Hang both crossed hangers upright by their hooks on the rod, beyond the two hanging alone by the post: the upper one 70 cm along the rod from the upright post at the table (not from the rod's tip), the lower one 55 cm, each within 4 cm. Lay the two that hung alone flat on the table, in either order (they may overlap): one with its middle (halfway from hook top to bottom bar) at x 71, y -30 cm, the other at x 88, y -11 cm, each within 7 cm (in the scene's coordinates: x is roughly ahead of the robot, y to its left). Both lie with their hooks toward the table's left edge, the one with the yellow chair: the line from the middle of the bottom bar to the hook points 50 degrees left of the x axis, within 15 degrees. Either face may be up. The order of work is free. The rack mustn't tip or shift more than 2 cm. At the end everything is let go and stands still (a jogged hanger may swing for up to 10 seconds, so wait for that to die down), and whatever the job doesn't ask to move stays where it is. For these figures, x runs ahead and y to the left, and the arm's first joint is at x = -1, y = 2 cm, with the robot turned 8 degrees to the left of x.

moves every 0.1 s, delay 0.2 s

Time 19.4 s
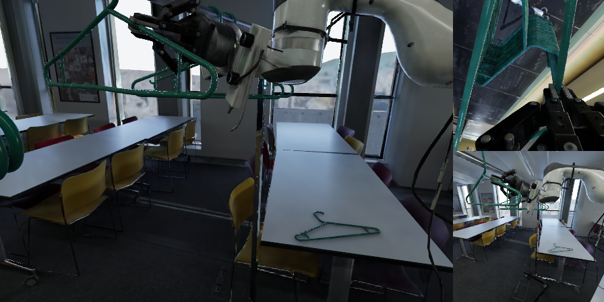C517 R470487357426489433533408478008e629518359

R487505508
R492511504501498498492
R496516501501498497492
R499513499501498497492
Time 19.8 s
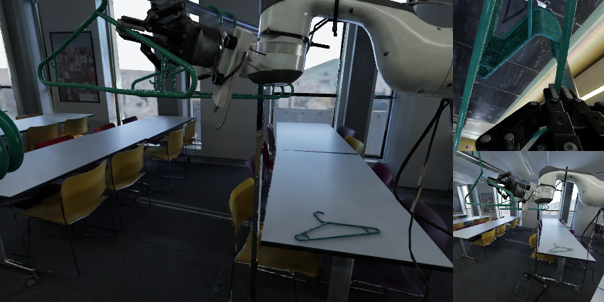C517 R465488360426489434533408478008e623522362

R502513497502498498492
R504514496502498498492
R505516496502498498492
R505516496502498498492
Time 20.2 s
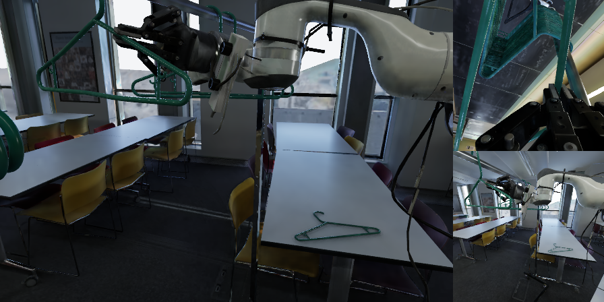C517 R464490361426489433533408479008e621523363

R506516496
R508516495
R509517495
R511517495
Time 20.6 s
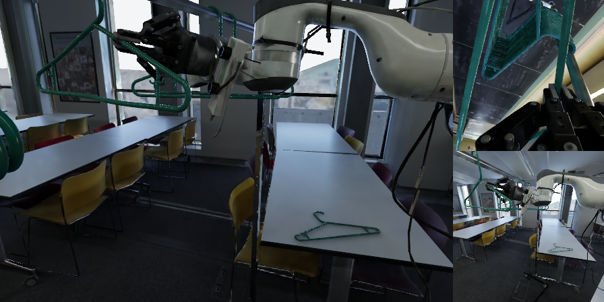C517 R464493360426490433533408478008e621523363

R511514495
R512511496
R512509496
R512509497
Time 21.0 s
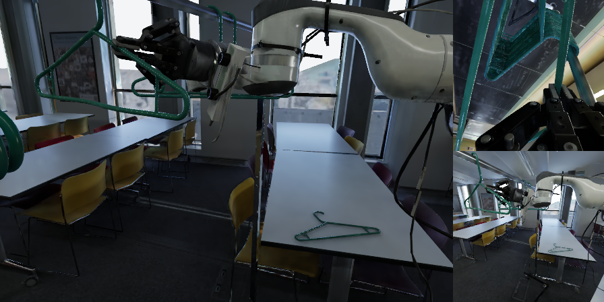C517 R464495360426490433533408478008e622523363

R511509497
R511508497
R511508497
R509506498
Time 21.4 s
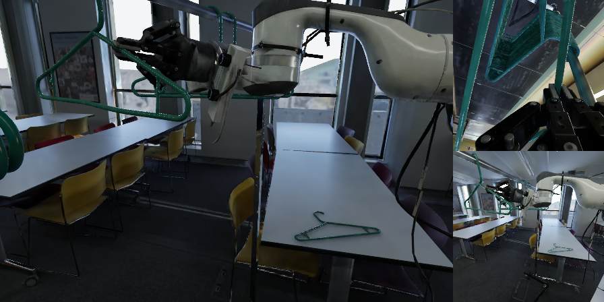C517 R464495360426490433532408478008e623522362

R506505499
R503503500
R500502500
R499502500
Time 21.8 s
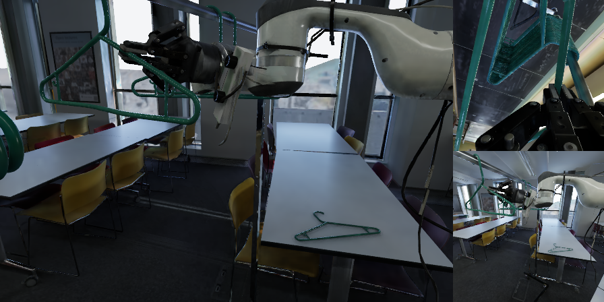C517 R467496359427491432532408478008e625521362

R498503500
R498503500
R498503500500500500524
R498503500500500500524
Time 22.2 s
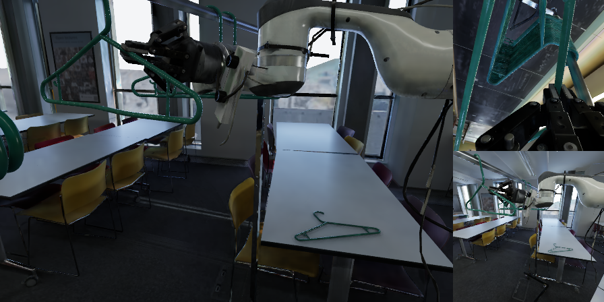C517 R467496359427491432532408478008e625520362

R498502500500500500522
R498499501500500500513
R498496501
R499496501
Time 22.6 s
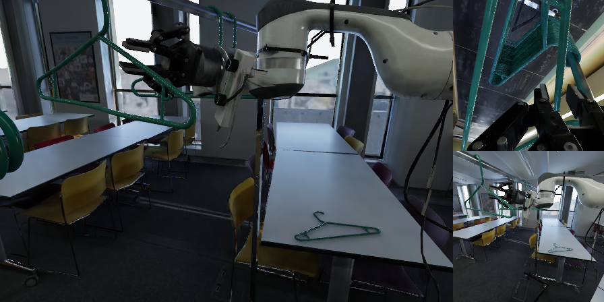C517 R467498359427492432531408478032e625520362

R499496501
R498496501
R498496501
R498497501
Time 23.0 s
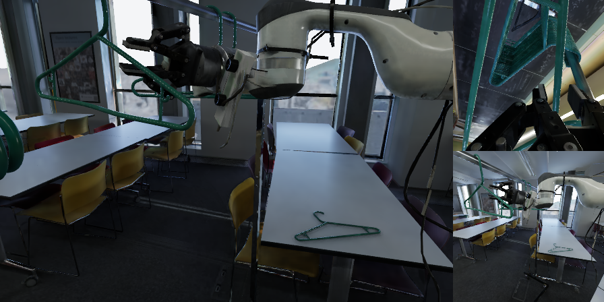C517 R467498359427492432531408478032e625520362

R498498501
R498500500
R508502509
R519504518
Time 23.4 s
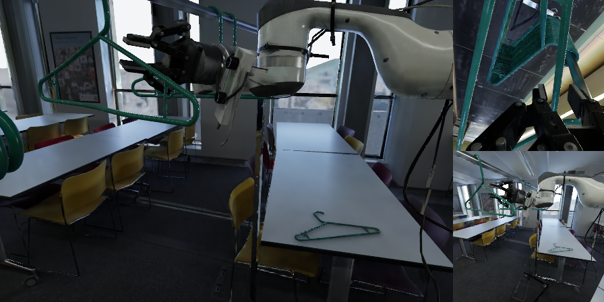C517 R467497359427491432532408477032e625520362

R531508526498503497510
R540512529497506494510
R548515526496508492506
R542512514497507493500
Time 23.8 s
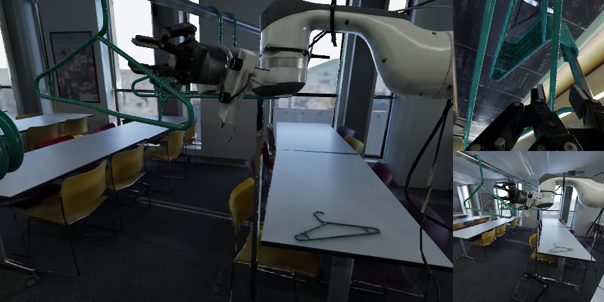C517 R470498367426492434531408477042e628519362

R545515511496508491500
R546519512495510489500
R549524517494512487500
R541522514496511489500
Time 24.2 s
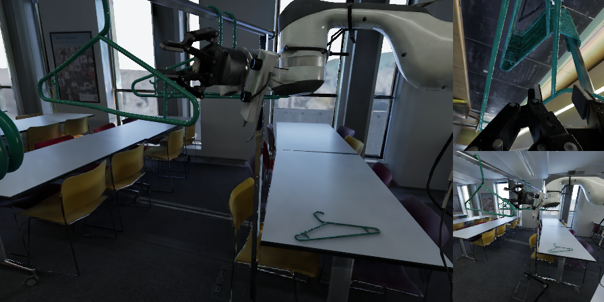C517 R480500373421495438523405478041e637515360

R542524515496511489500
R542528516496512487500
R545532519495514486500
R538527514497511488500
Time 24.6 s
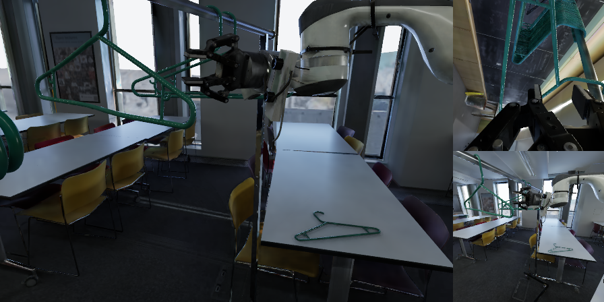C517 R489503380416500446513403481041e647511355

R540528514497511488500
R541530516496512487500
R544533521495513486500
R537528515496511488500
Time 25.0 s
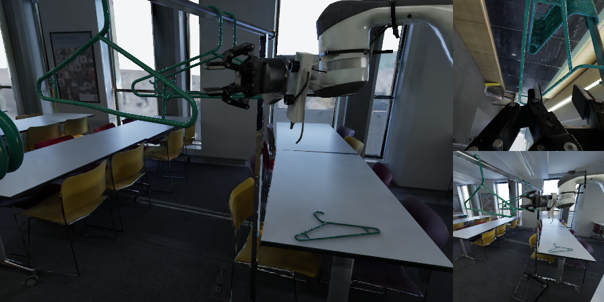C517 R498509386411506454501401484041e654509351

R538529515496511488500
R538531517496512487500
R541535520495513486500
R535529515496511488500
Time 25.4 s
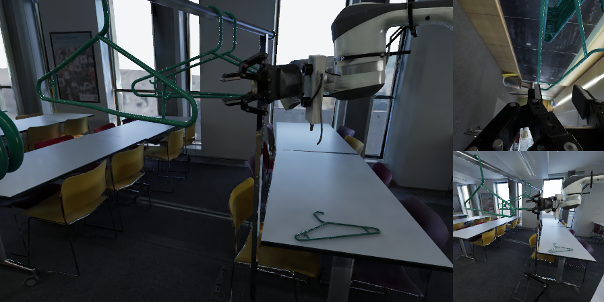C517 R506515393409514462490401489041e661509347

R536530515496511488500
R536533517496511488500
R539537520495512486500
R533531516496510489500
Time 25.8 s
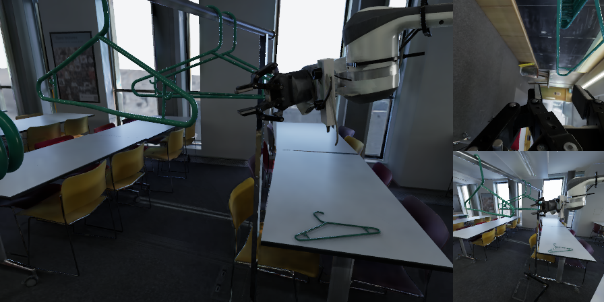C517 R513521400408522469478403494041e665508344

R533532516496511489500
R533534517495511488500
R535539520495512486500
R530532515496510489500
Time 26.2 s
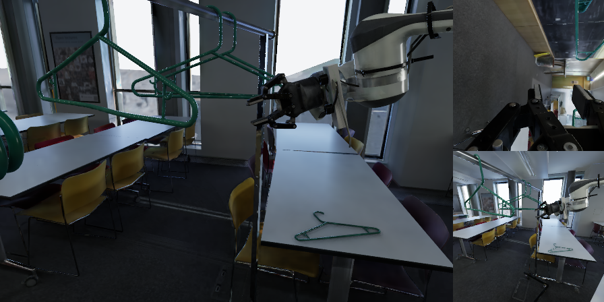C517 R522530407408532476467406502041e668509342

R529533516496510489500
R529536517495511488500
R532540520494512486500
R527533515496510489500
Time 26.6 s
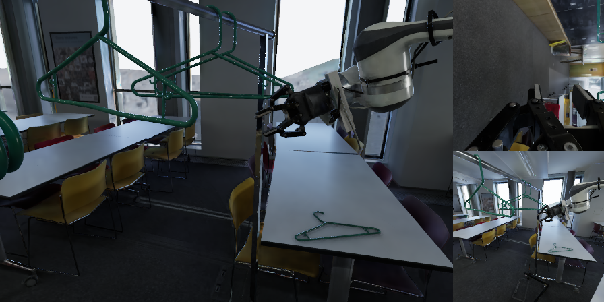C517 R527537413410539481458409509041e669509341

R527533515496510489500
R528535517495510489500
R530539520495511487500
R525533516496509489500
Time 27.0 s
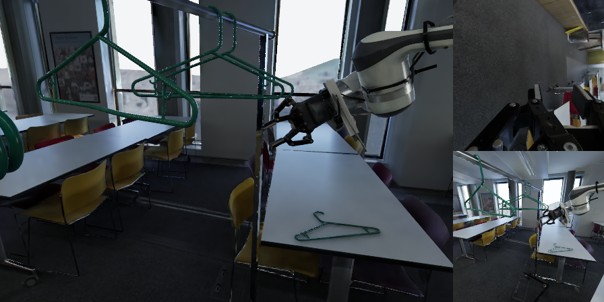C517 R533546419413548486450415517041e669509341

R525534517496510489500
R525536519495510488500
R527540523495511487500
R522533519496509490500
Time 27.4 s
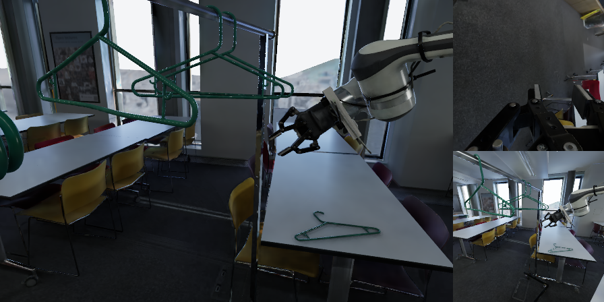C517 R539554426418556490443422526041e668509341

R522533520497510489500
R524534521496510488500
R527537524496512487500
R521530519497510490500
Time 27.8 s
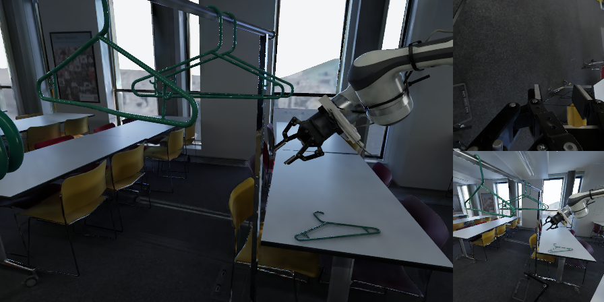C517 R544563433424564493438429534041e666508343

R521531520497510490500
R522533522497510489500
R525536525497511487500
R520529520498509489500
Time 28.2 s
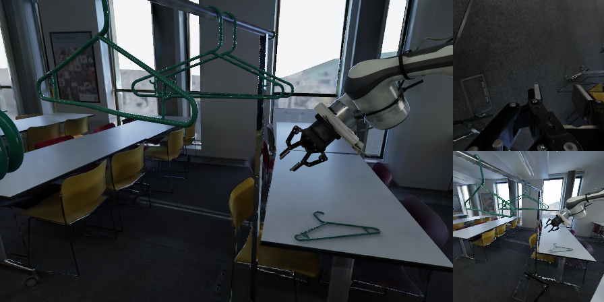C517 R550571440430571497435438543041e664508345

R519528522498510489500
R520527524498511489500
R522529529498512488500
R516523523498509490500
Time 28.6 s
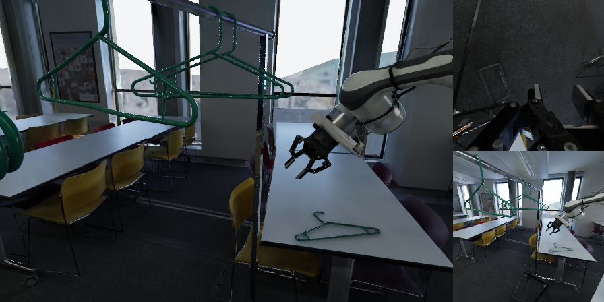C517 R557580447438579500432447551041e662508348

R516524525498509490500
R517525527498510489500
R520528530498511487500
R515522524499509490500
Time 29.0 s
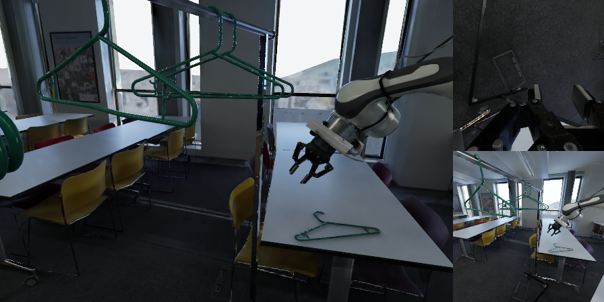C517 R563587454447585503432455559041e659509353

R514522525499509490500
R516523527499510489500
R519526531499511488500
R514521524499509491500
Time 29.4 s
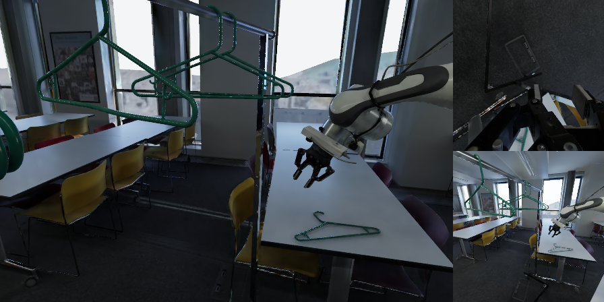C517 R569594462457590505434465566041e656510358

R514523525499509491500
R515525526499510490500
R519528529499511488500
R514522524500508491500
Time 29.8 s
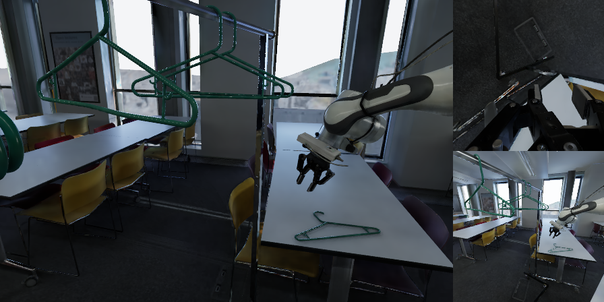C517 R574602470467594507437473573041e653511364

R514524524500508491500
R516525525500509490500
R519529528500510489500
R514523522500508491500
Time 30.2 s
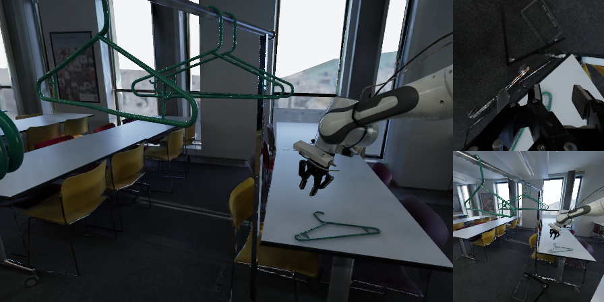C517 R579610477478597508442480579041e650514371

R514525522500508491500
R515526523500509490500
R518530525500510489500
R513524519499507491500
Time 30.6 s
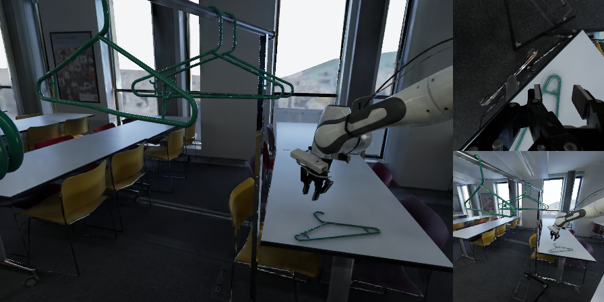C517 R585618484488599510448485584041e647517378

R513526519499507491500
R514527519499508490500
R517530521499509488500
R512524516499507491500
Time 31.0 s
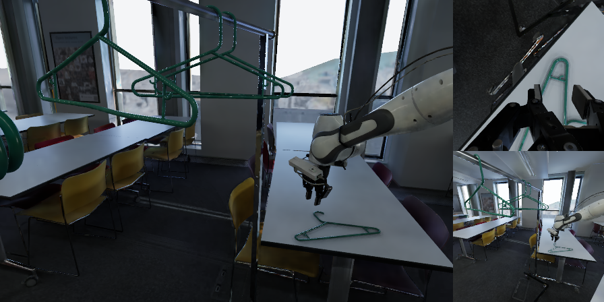C517 R591627491498599510454490588041e644521384

R512526517499507490500
R513528517500507490500
R516531519500508488500
R511525515500507490500
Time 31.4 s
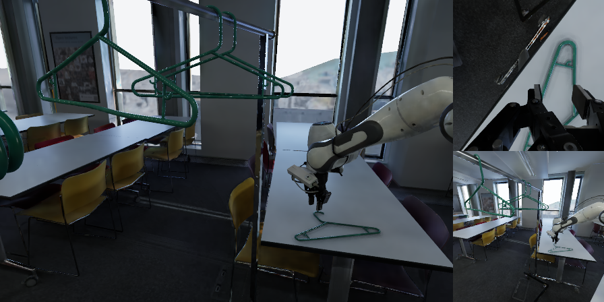C517 R596636497508599510461494592041e640526391

R512527516500507490500
R513529517500507490500
R516532519500508489500
R512526516500506491500
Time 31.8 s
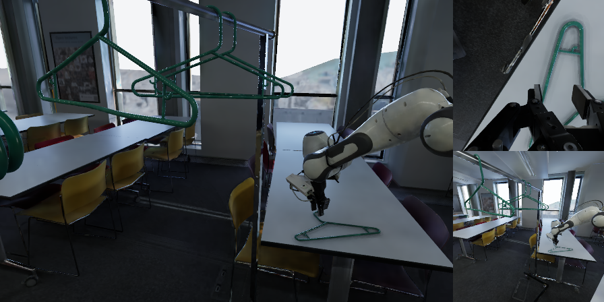C517 R601645502519598509468497595041e635533397

R511528516500507490500
R511529516500507490500
R512529516500507490500
R510527515501506491500
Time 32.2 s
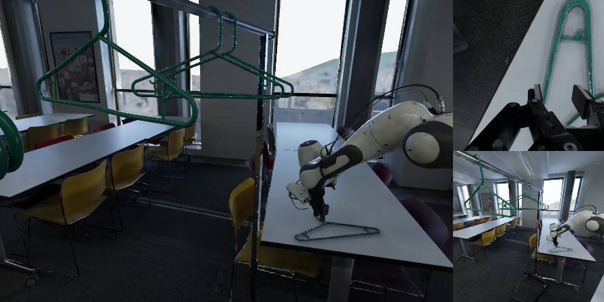C517 R606654507528596508476499597041e631541402

R507525512501504493500
R503520508500502495500
R500516504500501496500
R499512502
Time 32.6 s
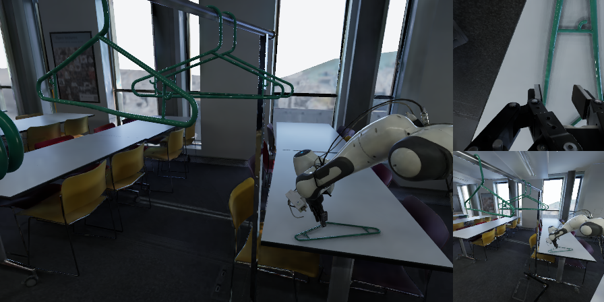C517 R609663511534594507481500598041e628548406

R499509501
R499507501
R500507501
R500507500500500498500
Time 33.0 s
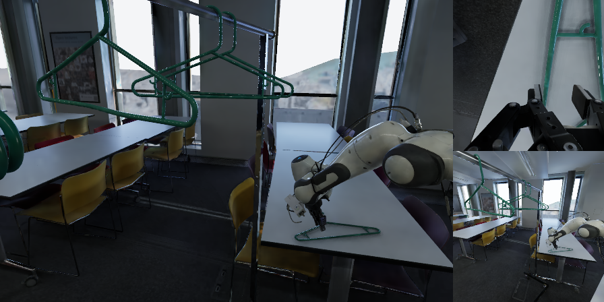C517 R609668511536593507481500598041e627552408

R500507500
R499505500
R498502500
R498500500
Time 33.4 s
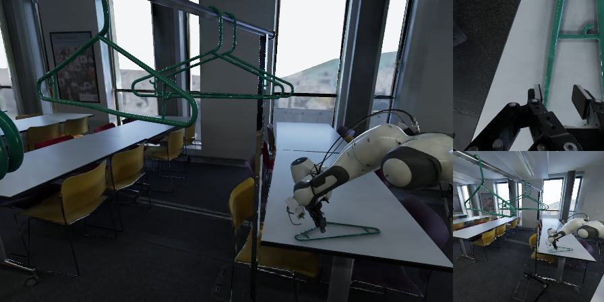C517 R610670512537593506482500598041e626554409

R498499500
R498498499
R498499499
R499499499
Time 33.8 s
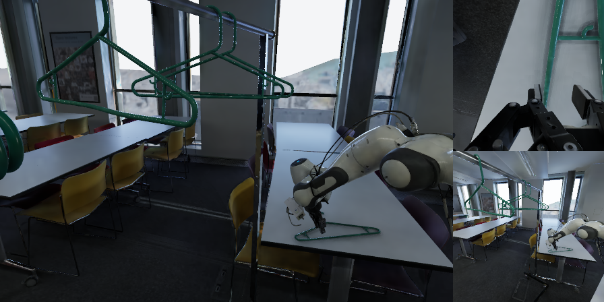C517 R609670512537593507482500598041e626554409

hold
hold
hold
hold
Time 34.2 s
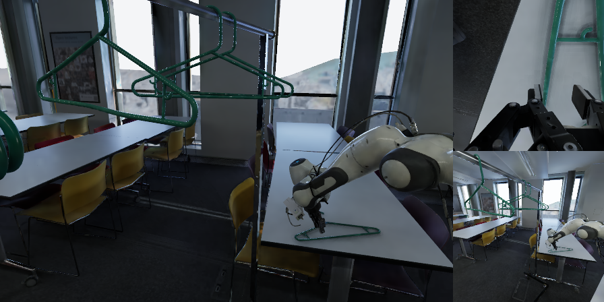C517 R609670512538592507481500598041e626555409

R501502499
R500505499
R500508499
R500511500
R500512500
R499512502
R498512503
R497511504
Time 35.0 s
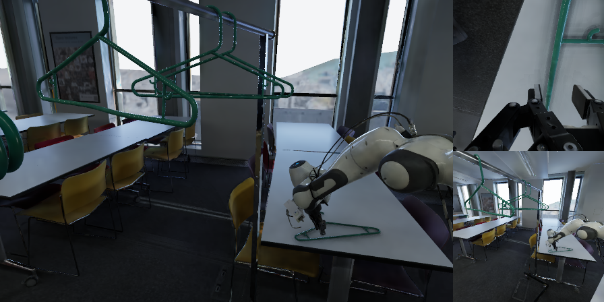C517 R610673511539592506482501598041e625556409

R497511504
R497512504
R497512504
R497513505
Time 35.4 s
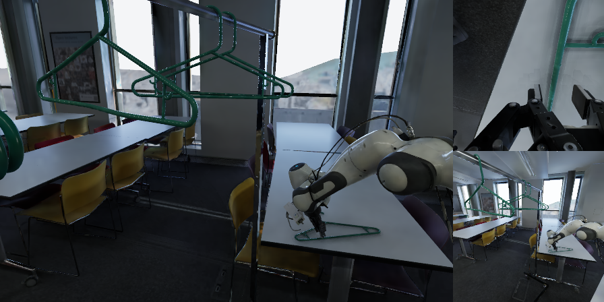C517 R610675511539592505482502598041e625557410

R496513505502500502500
R496512505502500503500
R496511506502499503500
R496510505502499503500
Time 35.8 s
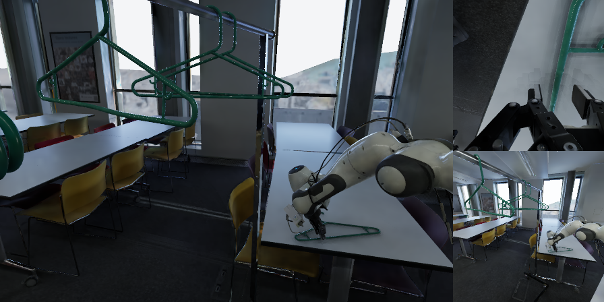C517 R610678510540592505482502598041e625559410

R496509505502499503500
R497508505502500503500
R497508505
R497508505
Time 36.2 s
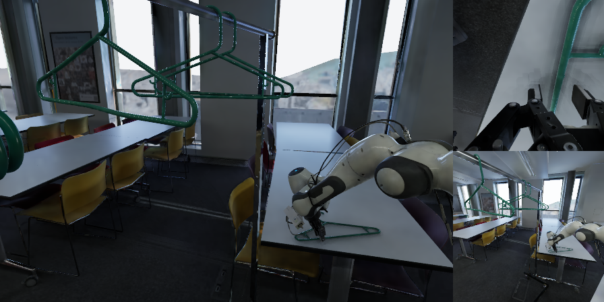C517 R610680511539592506482502598041e624560411

R497508505
R496508505
R496508505
R496509506
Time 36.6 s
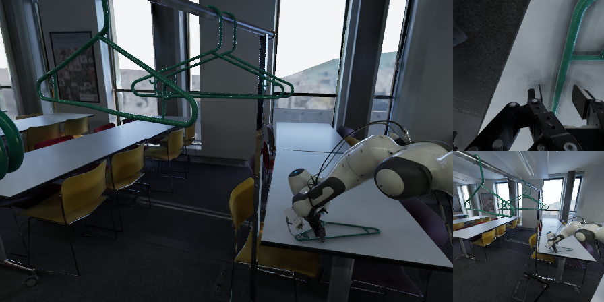C517 R610681510539592505482502598041e624560411

R496509505
R497510505
R497511505
R497513504
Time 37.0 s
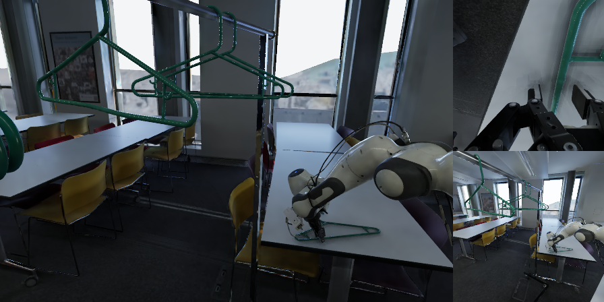C517 R610681511540592506482501598041e624561411

R497514504
R500500500500500500500
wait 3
R499501499500500500460
R499501499500500500460
R499501499500500501462
R500501499500500501472
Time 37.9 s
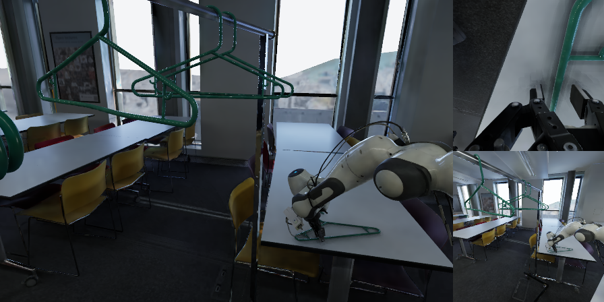C517 R610680511540591506482501598028e624561411

R500502499499500501482
R500501499499500501492
R500501499499500501492
R500501499499500501492
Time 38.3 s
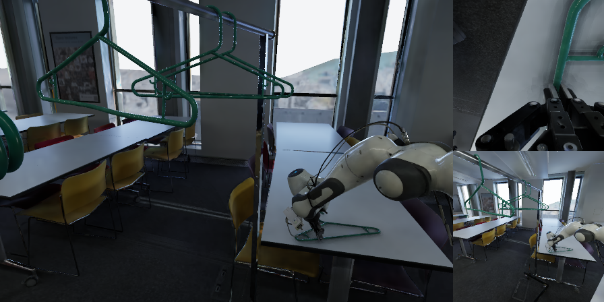C517 R610680511540592506482501598008e624561411

hold
hold
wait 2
R500493499
R500485499
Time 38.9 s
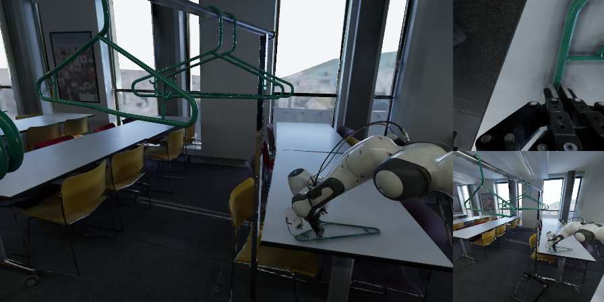C517 R610680511540592506483501598008e624561411

R500469499
R500454499
R500446500
R500444499
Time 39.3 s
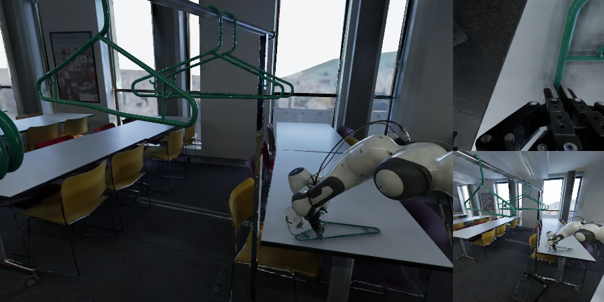C517 R610677511539592505482502598008e624559410

R501459497
R502474495
R502487494
R503493494
